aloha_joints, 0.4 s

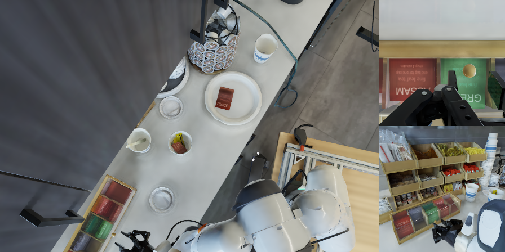R joints 21 29 15 -124 -121 125 150, 601 273 55, 89 -19 -41, 21 98 1, 38. Camera 393 120 1389, 6 -22 -97, -96 -27 0
[0.373, 0.514, 0.260, -2.171, -2.109, 2.177, 2.624, 0.43]

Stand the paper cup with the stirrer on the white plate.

[0.362, 0.379, 0.258, -2.292, -1.932, 2.134, 2.601, 1.00]
